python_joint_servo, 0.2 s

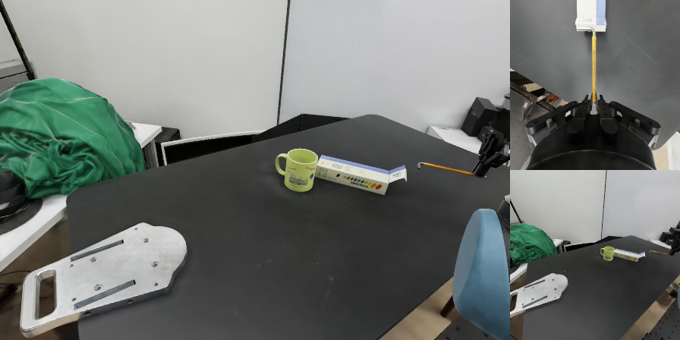R joints -248 -71 115 -133 -86 -102, 332 -425 123, 6 4 -100, 55 -83 0, 7. Camera 144 380 475, 70 -47 -54, -53 -85 4
arm.servo_j([-4.335, -1.239, 2.008, -2.328, -1.499, -1.781])
arm.gripper.move(0.007)

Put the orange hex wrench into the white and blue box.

arm.servo_j([-4.334, -1.212, 2.015, -2.361, -1.500, -1.781])
arm.gripper.move(0.000)
